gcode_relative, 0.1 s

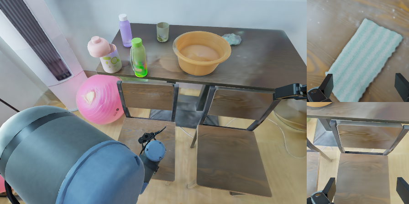R 367 -372 567, 46 -3 -89, -2 -100 2, 87. L 311 55 77, 21 12 -97, 49 -87 0, 88. Camera 74 -9 923, 58 8 -81, 9 -100 -4

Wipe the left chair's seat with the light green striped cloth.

T2 G91 G1 X0.7 Y0.3 Z-2.5 A0.2 B0.3 C1.9 S87.6
